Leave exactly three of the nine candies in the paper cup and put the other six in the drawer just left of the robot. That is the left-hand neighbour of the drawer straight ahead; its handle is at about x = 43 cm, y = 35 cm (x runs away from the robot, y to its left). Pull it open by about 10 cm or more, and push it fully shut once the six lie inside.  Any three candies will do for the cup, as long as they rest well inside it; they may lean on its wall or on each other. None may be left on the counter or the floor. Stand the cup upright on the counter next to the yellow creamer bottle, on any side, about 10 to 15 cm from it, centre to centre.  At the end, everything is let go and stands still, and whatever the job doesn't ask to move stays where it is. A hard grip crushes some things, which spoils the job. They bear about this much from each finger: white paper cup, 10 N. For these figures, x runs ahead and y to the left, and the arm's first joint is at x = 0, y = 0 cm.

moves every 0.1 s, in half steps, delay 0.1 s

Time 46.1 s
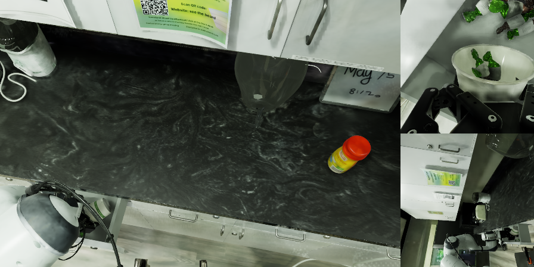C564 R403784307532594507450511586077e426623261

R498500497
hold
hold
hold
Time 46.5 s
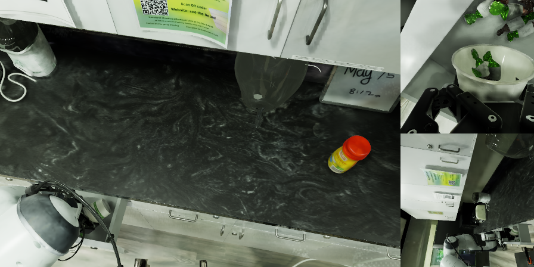C564 R403783306532595506451511586077e426622261

hold
R500494507508500487500
R499488513516500474500
R497482517523500462500
R490480524530500455500
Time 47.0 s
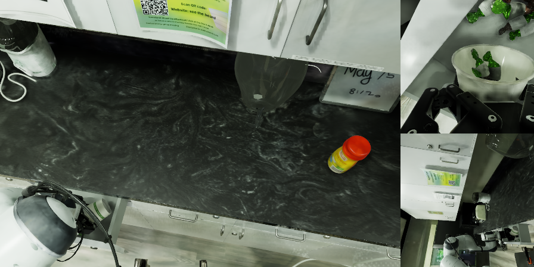C564 R404783306536593507451512586077e425622259

R490492521519500475500
R495510521508500497500
R508518521500502507500
R514522520494502516500
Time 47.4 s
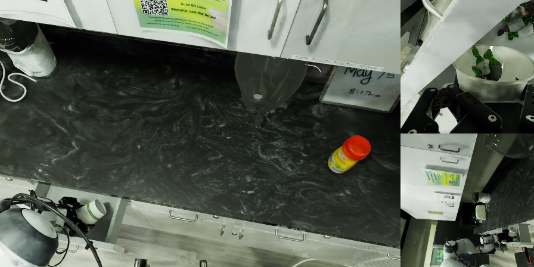C564 R401780305544589513451512587077e420623255

R513524508488502525500
R508522497487500524500
R505514494490500517500
R501504494494500509500
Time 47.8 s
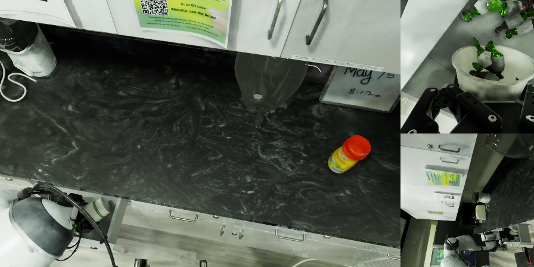C564 R403783307535593508451511587077e424623260

R494498495
R493496493
R494496495
R497498495
